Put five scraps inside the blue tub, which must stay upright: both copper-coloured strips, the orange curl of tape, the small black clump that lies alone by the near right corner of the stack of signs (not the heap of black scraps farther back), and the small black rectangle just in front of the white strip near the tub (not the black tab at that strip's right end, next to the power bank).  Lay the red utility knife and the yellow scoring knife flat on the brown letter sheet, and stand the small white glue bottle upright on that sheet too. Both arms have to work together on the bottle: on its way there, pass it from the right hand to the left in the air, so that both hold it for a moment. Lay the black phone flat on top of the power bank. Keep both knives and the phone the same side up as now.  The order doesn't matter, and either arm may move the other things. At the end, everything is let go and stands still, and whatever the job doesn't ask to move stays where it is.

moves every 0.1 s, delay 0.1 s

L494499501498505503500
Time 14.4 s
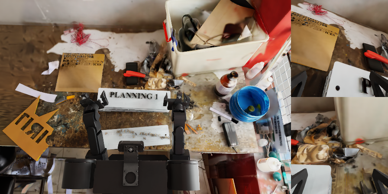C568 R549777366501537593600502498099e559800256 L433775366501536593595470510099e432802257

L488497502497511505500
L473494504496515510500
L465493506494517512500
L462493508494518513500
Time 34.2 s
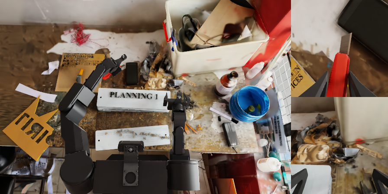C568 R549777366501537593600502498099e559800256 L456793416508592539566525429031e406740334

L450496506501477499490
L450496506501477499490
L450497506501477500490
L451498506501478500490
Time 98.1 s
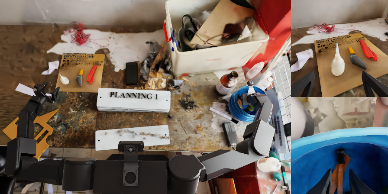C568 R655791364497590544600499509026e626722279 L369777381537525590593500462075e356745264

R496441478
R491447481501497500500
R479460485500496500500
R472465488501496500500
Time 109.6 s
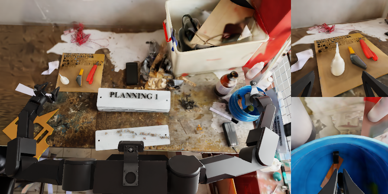C568 R656786366501583556599490513008e627725272 L369777381537525590593500462075e356745264

R505529506
R503525504497502501493
R502521502
R501518503
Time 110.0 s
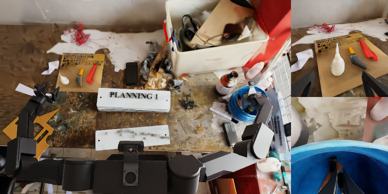C568 R658793369501583555599490513008e625729278 L369777381537525590593500462075e356745264

R500515500498501500525
R498512500498500500525
R497511499498500500519
R498511499
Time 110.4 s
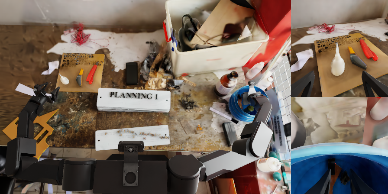C568 R659794370501583555599490512030e624729280 L369777381537525590593500462075e356745264

R497511499
R496511499
R497510499
R499507498
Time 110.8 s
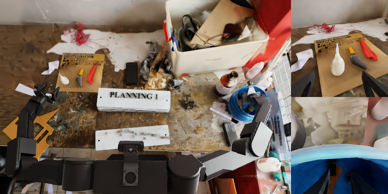C568 R658795370501583555599491512031e624730280 L369777381537525590593500462075e356745264

R501504498
R502502498
R501502499
hold
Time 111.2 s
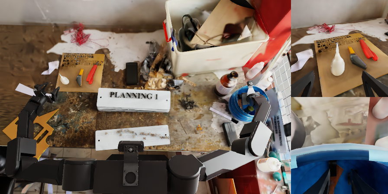C568 R658796370502584554599491512031e624730281 L369777381537525590593500462075e356745264

hold
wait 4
R498486494
R497473487
R493451480502497500500
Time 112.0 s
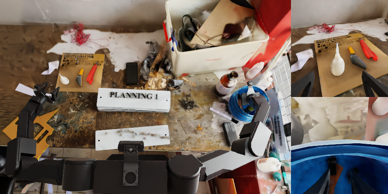C568 R657796369502585553599492510031e625729279 L369777381537525590593500462075e356745264

R498436474502498498500
R495433473502497497500
R488438476502496499500
R475454476500496499500
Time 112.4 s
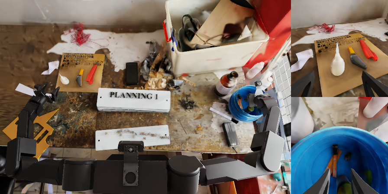C568 R657774359502584554599492510031e629717263 L369777381537525590593500462075e356745264

R468465475500496499500
R450481472498494500500
R440492470497494500500
R429504467495491501500
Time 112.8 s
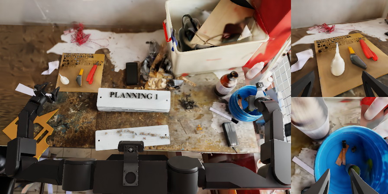C568 R646762351502583556599492508031e630700252 L369777381537525590593500462075e356745264

R427507466496492502500
R429514467496493502500e491466494
R430520465495492503500
R432529466495493504500
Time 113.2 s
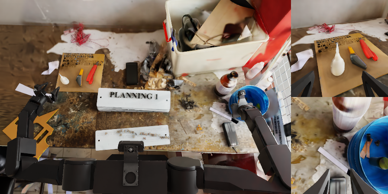C568 R623766341498584554599493514031e627687248 L369777381537525590593500462075e356745264

R436530468496494504500
R438533467495493503500
R439532469496494503500
R441533473496494506506
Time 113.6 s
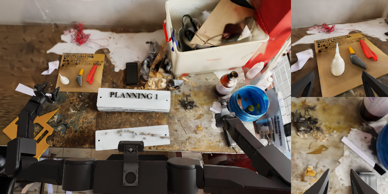C568 R604776331496585552598494517031e627687250 L369777381537525590593500462075e356745264

R445532474496494506506
R464527481498496503512
R471525485498496503510
R483521489498498502512
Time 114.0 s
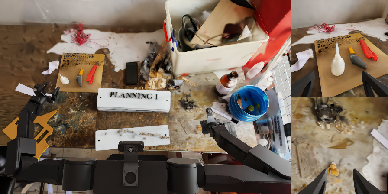C568 R589788325491586550598498522042e630697255 L369777381537525590593500462075e356745264

R487517492498499502508
R492512493498499501508
R493509495499499501505
R496505495
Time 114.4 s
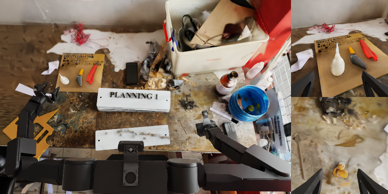C568 R585794324489586549597500523053e630703257 L369777381537525590593500462075e356745264

R497503495
R498502496
R498502496
R498501496
R498501496
R498501497
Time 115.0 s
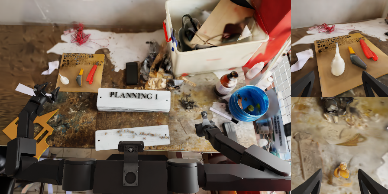C568 R584795323489586549597500523054e630704257 L369777381537525590593500462075e356745264

R499500498
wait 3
R501504498496504500500
R502508497493508499500
R497510499493510501500
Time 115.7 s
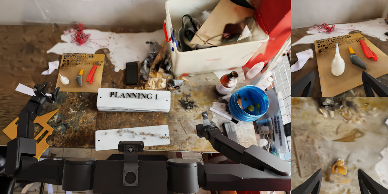C568 R587797322493589545598498519054e630705258 L369777381537525590593500462075e356745264

R494509501494509502500
R495508503496506501500
R496508505498505501500
R497508508501503501500
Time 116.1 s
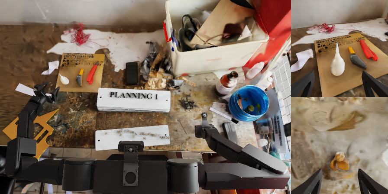C568 R586802319498593536600500507054e630712259 L369777381537525590593500462075e356745264

R498508508
R503507507
R504507505
R503504506
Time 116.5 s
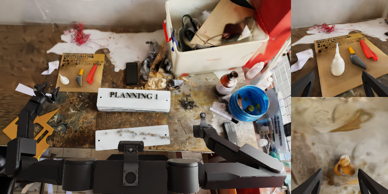C568 R585805320497593536600501506054e630716260 L369777381537525590593500462075e356745264

R502502505
R503501505500501500460
R503501504500501500460
R503500505501501500460
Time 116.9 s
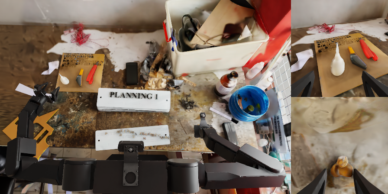C568 R585806320497593536600501506035e630716260 L369777381537525590593500462075e356745264

R503500505501501499472
R503500505501501499472
R502500505501500500473
R502500504
R503500505
R503500505
R503500505
R503500505
R503500505
R503500504
R503500504
R503486504
R503472505
